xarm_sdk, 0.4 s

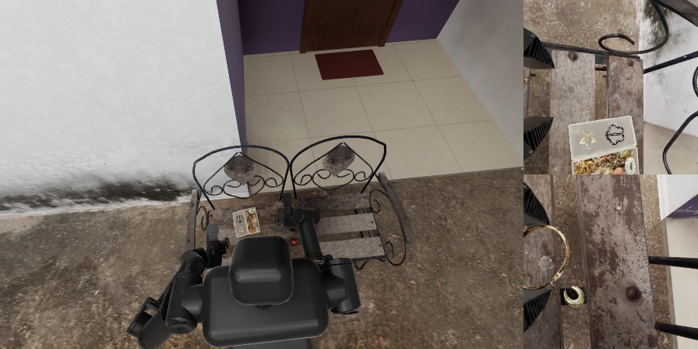R 394 -144 66, 23 7 -97, -6 -99 -8, 64. L 283 203 178, 46 3 -89, 3 -100 -2, 52. Camera -14 -9 1477, 45 -3 -89, -10 -100 -2
right.set_servo_cartesian([394.1, -144.0, 65.9, -175.1, -12.9, -4.8])
right.set_gripper_position(574)
left.set_servo_cartesian([283.1, 203.3, 177.9, -178.9, -27.4, 1.3])
left.set_gripper_position(470)

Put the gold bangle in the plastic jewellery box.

right.set_servo_cartesian([410.4, -31.8, 66.9, -170.3, -15.8, -13.3])
right.set_gripper_position(209)
left.set_servo_cartesian([232.1, 230.4, 202.8, -178.0, -32.3, -0.6])
left.set_gripper_position(476)
